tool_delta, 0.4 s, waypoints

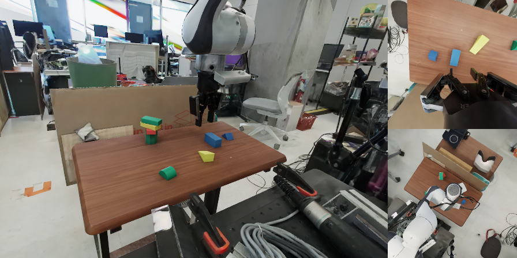R 59 242 630, 2 100 0, -68 2 -73, 58. Camera 319, 4 40 92, 100 -9 0

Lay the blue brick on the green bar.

R533482524498498524501
